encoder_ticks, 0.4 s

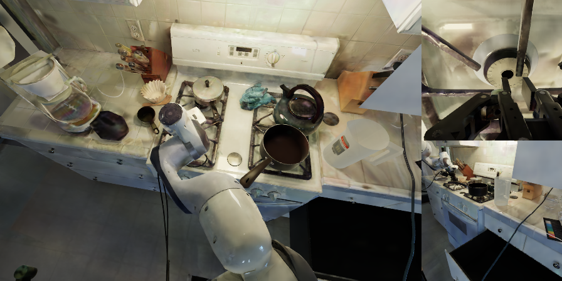R joints 22 46 9 -73 -22 134 43, 731 373 38, 32 1 -95, 1 100 1, 21. Camera 331 209 804, 46 8 -89, 17 -99 0
2303,2575,2151,1219,1793,3573,2541,21

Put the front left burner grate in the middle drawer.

2288,2388,2161,1033,1811,3563,2536,61
